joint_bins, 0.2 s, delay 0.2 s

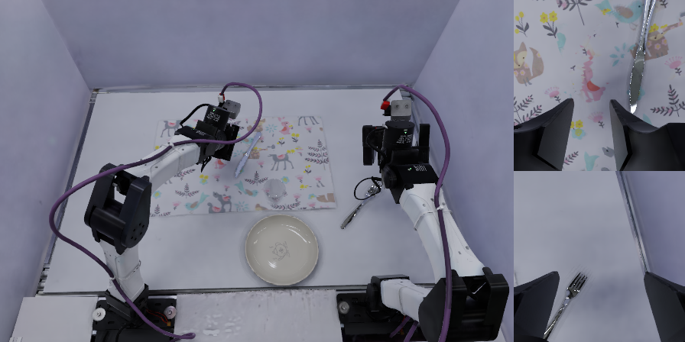R joints 2 67 55 -22 23 -6, 342 -358 208, 78 -37 -50, -23 -92 31, 90. L joints -29 110 82 -22 -10 -4, 439 97 90, 64 -16 -75, -33 -94 -8, 42. Camera -164 11 949, 52 -2 -85, -3 -100 1

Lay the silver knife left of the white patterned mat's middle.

128 128 128 128 128 128 255 126 138 137 127 130 128 116
